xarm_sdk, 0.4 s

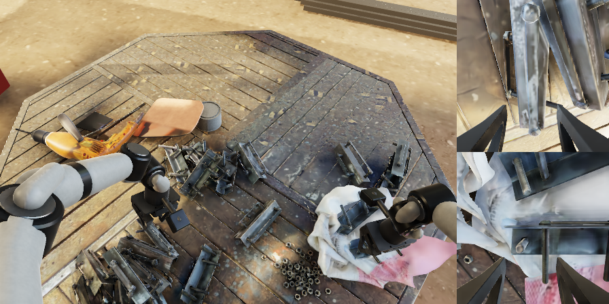R 370 -374 83, 11 18 -98, 27 -95 -14, 47. L 452 156 75, -20 21 -96, -61 74 29, 46. Camera 6 -22 879, 64 -2 -77, -3 -100 0
right.set_servo_cartesian([369.7, -374.4, 82.9, -171.7, -9.0, 14.7])
right.set_gripper_position(446)
left.set_servo_cartesian([452.1, 155.9, 75.3, 162.9, -1.2, -139.9])
left.set_gripper_position(431)

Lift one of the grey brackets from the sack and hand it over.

right.set_servo_cartesian([375.1, -372.6, 65.4, -172.3, -9.7, 15.1])
right.set_gripper_position(451)
left.set_servo_cartesian([449.3, 162.1, 56.0, 163.1, -0.5, -139.4])
left.set_gripper_position(438)
